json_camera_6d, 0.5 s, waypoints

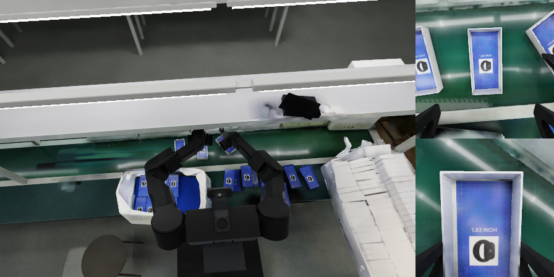R 125 38 1532, -19 23 95, 80 -53 29, 68. L -43 28 1384, 4 29 96, 100 -2 -3, 99. Camera 1374, -2 -49 -87
{"right": {"position": [0.125, 0.038, 1.532], "rotation": [-0.572, -0.816, 0.088, 0.799, -0.529, 0.287], "gripper": 0.068}, "left": {"position": [-0.043, 0.028, 1.384], "rotation": [-0.007, -0.958, 0.288, 0.999, -0.017, -0.034], "gripper": 0.099}}

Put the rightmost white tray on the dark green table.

{"right": {"position": [0.125, 0.039, 1.531], "rotation": [-0.574, -0.814, 0.087, 0.797, -0.531, 0.288], "gripper": 0.066}, "left": {"position": [-0.039, 0.038, 1.415], "rotation": [0.006, -0.954, 0.299, 0.999, -0.007, -0.043], "gripper": 0.099}}
